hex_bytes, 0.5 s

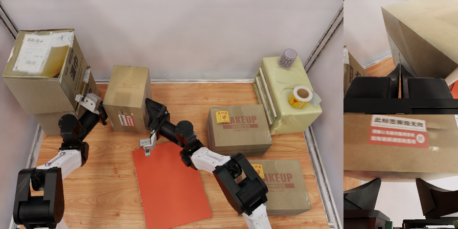R -91 845 508, -84 -5 54, -1 -99 -12, 83. L -231 836 531, 52 -4 85, 85 6 -52, 0. Camera 1027, -1 87 49, 100 1 0

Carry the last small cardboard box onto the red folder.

8F180269088079D8C809B8049B872870076A770FFF
